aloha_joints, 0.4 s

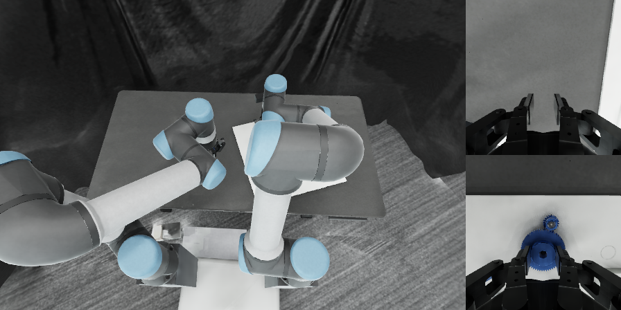R joints -186 -69 112 -133 -90 -22, 552 -171 44, 0 0 -100, 27 -96 0, 31. L joints -225 -96 127 -121 -90 -61, 372 71 138, 0 0 -100, 28 -96 0, 27. Camera -92 -42 1046, 46 2 -89, 1 -100 -2
[-3.924, -1.682, 2.220, -2.112, -1.564, -1.066, 0.31, -3.240, -1.196, 1.949, -2.322, -1.571, -0.376, 0.36]

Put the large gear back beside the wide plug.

[-3.924, -1.682, 2.220, -2.112, -1.564, -1.066, 0.32, -3.240, -1.224, 1.935, -2.287, -1.571, -0.376, 0.00]
